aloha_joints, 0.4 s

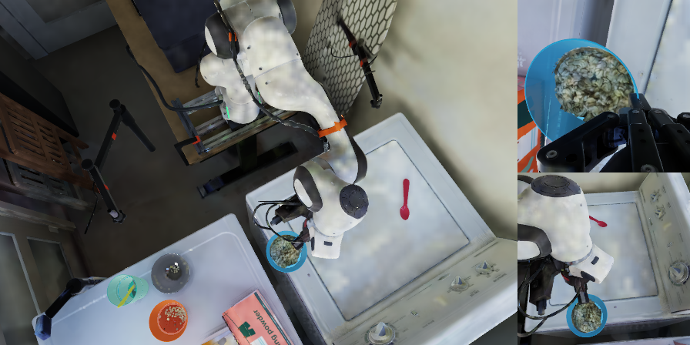R joints -6 8 1 -106 -16 116 -10, 600 -105 158, 0 -24 -97, -19 95 -24, 3. Camera 636 -267 1158, -26 14 -95, 48 88 0
[-0.101, 0.138, 0.018, -1.851, -0.274, 2.016, -0.170, 0.03]

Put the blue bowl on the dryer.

[-0.222, -0.115, -0.102, -2.257, -0.270, 2.296, -0.592, 0.00]
